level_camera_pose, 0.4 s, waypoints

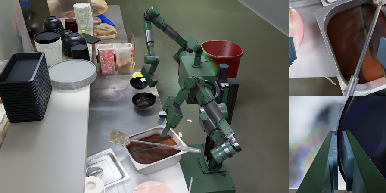R -6 1156 1829, -32 91 28, -46 -40 79, 6. L 86 935 1088, -41 91 -4, -10 0 99, 85. Camera 1243, 0 56 83, 100 0 0
R498789707468591528454460579006 L521734522459591496490500599085

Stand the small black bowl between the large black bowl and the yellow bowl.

R502793704468591528453460578000 L522734522459591496490500599086
